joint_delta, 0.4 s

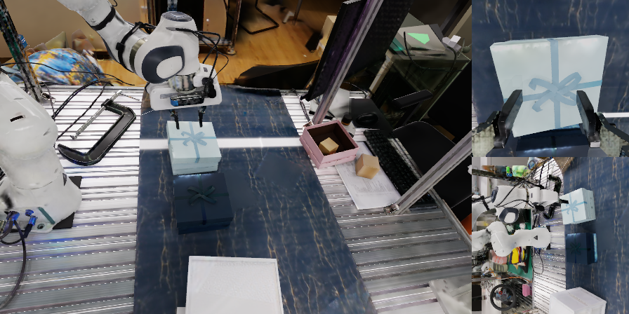R joints 44 -10 -20 -156 -16 151 -10, 384 169 141, 10 -3 -99, 99 4 9, 60. Camera 317 -508 773, 22 63 -74, 97 -17 15

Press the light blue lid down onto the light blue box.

R524532466515597484371501
